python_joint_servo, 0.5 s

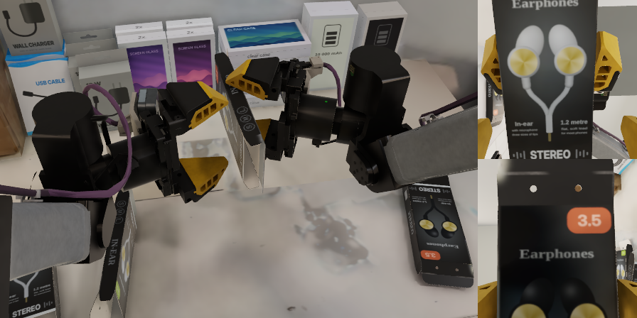R joints 7 97 45 51 -53 90, 403 -44 224, 50 87 -1, -2 -1 -100, 74. L joints -14 94 44 49 62 -88, 346 -7 230, 24 -97 -2, 1 -1 100, 93. Camera -77 76 620, 68 -18 -71, -25 -97 0
right.servo_j([0.125, 1.699, 0.781, 0.897, -0.924, 1.567])
right.gripper.move(0.074)
left.servo_j([-0.248, 1.649, 0.764, 0.847, 1.090, -1.538])
left.gripper.move(0.093)

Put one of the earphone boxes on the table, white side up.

right.servo_j([0.125, 1.699, 0.781, 0.895, -0.924, 1.567])
right.gripper.move(0.072)
left.servo_j([-0.307, 1.681, 0.780, 0.852, 1.022, -1.540])
